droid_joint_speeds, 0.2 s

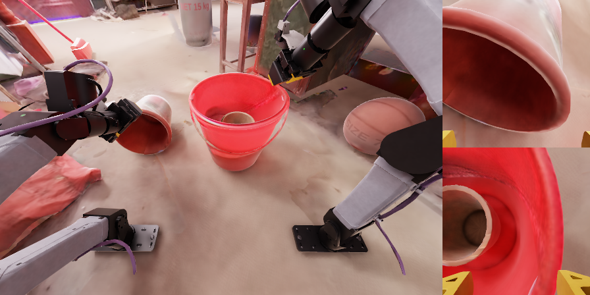R joints 20 99 122 -82 -4 -3, 359 -165 333, 44 24 -86, 42 -91 -4, 45. L joints -3 51 48 -35 -6 -43, 290 311 240, 80 6 -60, 43 -75 50, 71. Camera -88 9 562, 64 1 -77, 0 -100 -1

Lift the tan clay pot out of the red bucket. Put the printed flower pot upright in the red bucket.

[0.21, 0.40, 0.44, -0.01, -0.01, -0.04, 0.53, -0.30, -0.10, -0.42, 0.60, -0.48, -0.59, 0.24]
